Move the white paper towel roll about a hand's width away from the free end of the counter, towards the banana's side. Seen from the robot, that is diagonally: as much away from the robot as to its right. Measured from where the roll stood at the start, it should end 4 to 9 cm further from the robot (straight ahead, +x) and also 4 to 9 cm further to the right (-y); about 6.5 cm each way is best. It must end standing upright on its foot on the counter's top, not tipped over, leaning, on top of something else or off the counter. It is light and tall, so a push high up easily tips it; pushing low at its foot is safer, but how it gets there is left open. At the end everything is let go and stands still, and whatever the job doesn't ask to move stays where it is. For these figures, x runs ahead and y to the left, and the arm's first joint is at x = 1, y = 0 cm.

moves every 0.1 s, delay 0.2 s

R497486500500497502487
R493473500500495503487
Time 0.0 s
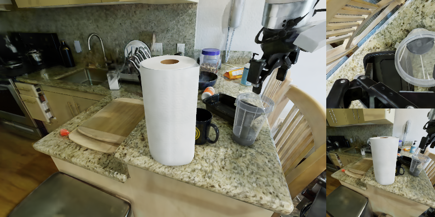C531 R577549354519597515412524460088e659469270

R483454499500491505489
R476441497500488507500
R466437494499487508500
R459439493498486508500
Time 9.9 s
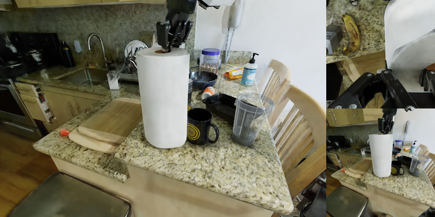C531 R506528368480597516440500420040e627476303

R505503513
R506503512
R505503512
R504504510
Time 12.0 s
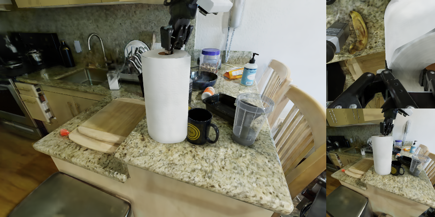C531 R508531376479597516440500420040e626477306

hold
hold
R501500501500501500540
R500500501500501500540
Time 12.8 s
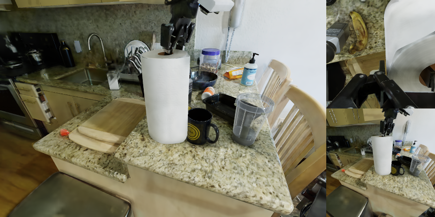C531 R508530376479596516440500420060e627476306

R501498502499500499516
R502494503499500499507
R503481502
R504468500
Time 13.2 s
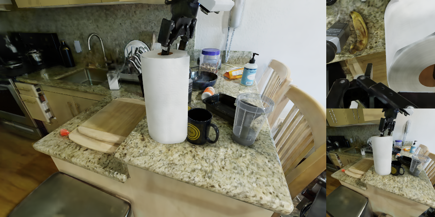C531 R509530376479596516440500420089e627476306

R507454496
R510446492
R508459492
R504475494
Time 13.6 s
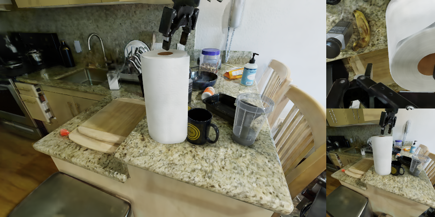C531 R510522376479596516439500421089e627476305

R500491496
R498500498
R498502498
R497502498
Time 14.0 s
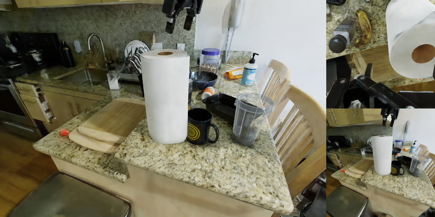C531 R512513375478596517439500421089e628475305

R496501499
R496499499
R497499500
R498499501
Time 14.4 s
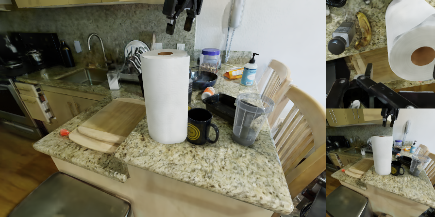C531 R512514374480597515440500420089e628476305

hold
hold
hold
hold
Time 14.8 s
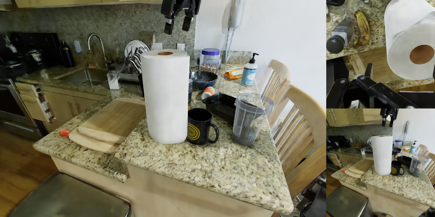C531 R511514375480597515440500420089e626477306

hold
hold
hold
hold
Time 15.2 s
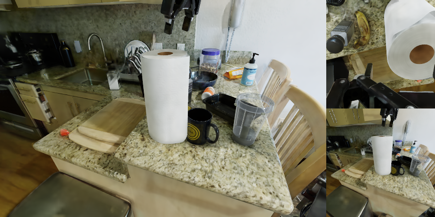C531 R511513375480597515440499420089e626477306

hold
hold
hold
hold
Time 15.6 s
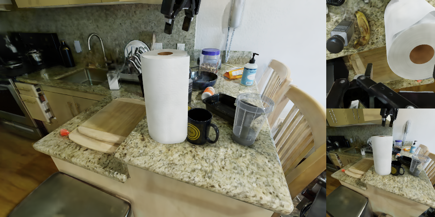C531 R511513375480597515440499420089e626477306

hold
hold
hold
hold
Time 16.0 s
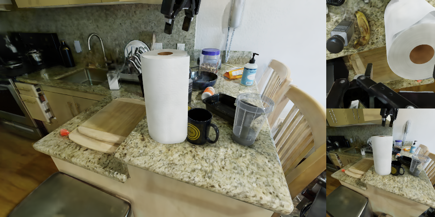C531 R511513375480597515440500420089e626477306

done
